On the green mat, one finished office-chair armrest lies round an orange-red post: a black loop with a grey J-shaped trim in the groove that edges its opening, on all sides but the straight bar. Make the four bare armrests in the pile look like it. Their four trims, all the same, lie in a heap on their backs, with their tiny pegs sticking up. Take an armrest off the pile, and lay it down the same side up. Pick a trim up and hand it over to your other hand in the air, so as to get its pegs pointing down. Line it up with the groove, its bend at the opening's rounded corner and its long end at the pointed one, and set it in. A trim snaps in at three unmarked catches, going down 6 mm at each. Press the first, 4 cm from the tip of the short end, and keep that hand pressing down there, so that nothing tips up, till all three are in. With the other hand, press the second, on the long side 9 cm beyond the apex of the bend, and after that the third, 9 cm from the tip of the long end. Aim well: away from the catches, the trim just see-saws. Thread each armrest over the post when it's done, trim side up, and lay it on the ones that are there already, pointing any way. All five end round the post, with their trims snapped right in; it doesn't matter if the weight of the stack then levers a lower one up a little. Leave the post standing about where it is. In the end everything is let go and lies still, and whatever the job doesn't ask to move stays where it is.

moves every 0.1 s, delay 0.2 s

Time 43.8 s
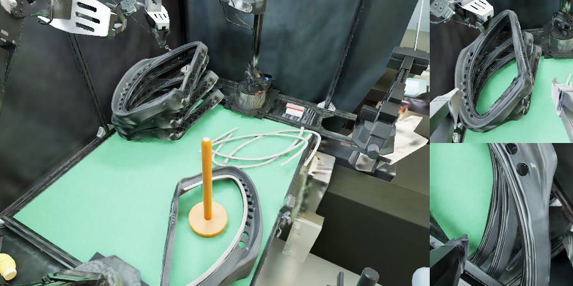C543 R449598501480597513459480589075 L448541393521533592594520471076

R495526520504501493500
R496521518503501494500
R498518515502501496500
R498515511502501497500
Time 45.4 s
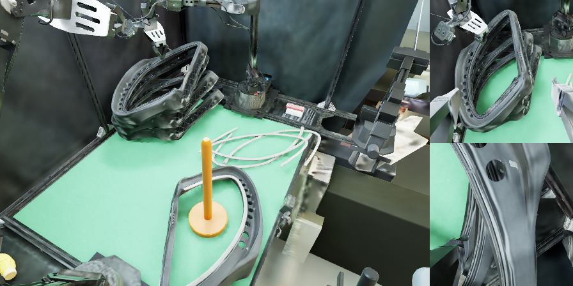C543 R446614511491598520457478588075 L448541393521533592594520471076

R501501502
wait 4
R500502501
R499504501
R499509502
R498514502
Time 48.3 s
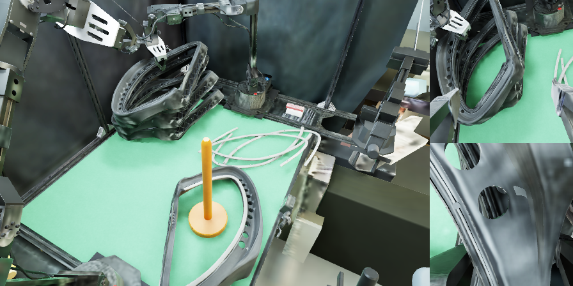C543 R445629515491598520457478588053 L451553401531547583586524454076

R500493500 L505521517492511504500
R500490500 L506522518492513504500
R499488500 L505518514493511503500
R499481498 L503518514493511503500
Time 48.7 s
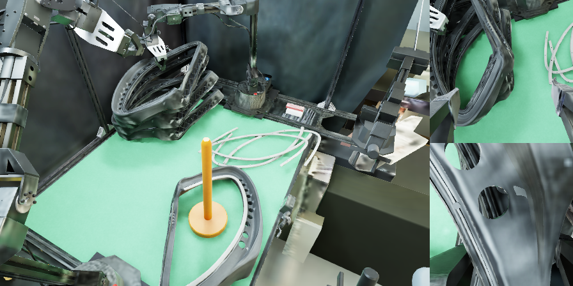C543 R445628515492598520457478588053 L453564410540559570575522438076

R498474497 L505521517492514504500
R498477497 L503517514493511503500
R499474494 L504517514493512502500
R499469491 L504519516493514503500
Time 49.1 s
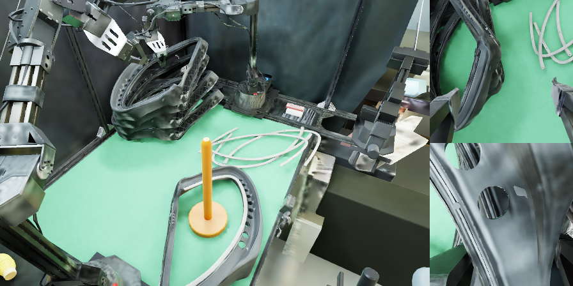C543 R446623515493598521458478588053 L454572416546567558566519427076

R500474491 L503515512494511502500
R500475485 L503516513493512503500
R502473478 L504518515493515503500
R502477478 L503516512494512502500
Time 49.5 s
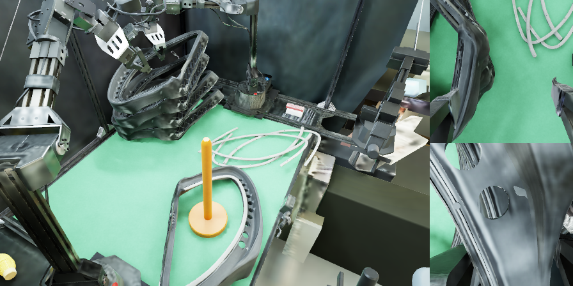C543 R446616515492597521459478588053 L454580422550574544554513417076

R502481478 L504513510495510502500
R502483479 L504510509496509502500
R502484480 L506510508497509502500
R501487483 L506504503499508501500
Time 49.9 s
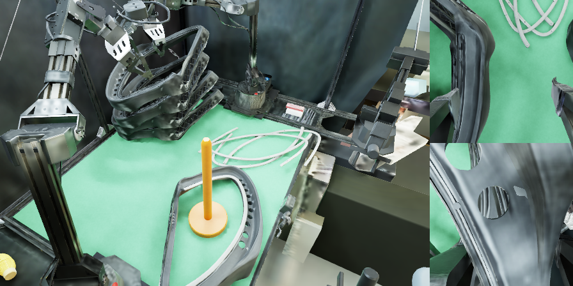C543 R447610508492597521458478588053 L454590429552580529541505409076

R501489486 L507500501500506501500
R500491489 L508499500500505500500
R500492490 L509499499500505500500
R500492490 L509497498501504500500
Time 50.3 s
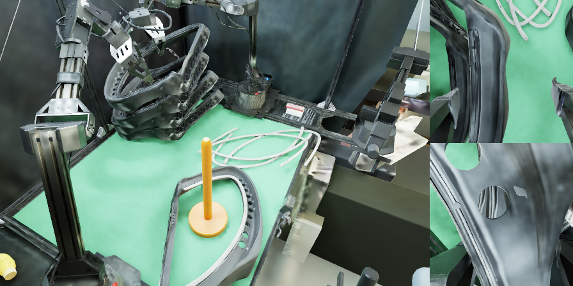C543 R448608506492597521458478588053 L454594431553582524537503407076

R501492490 L509496498501504500500
R500494491 L507494498501503500500
R500495492 L507494497502503500500
R499494493 L509494496502502500500
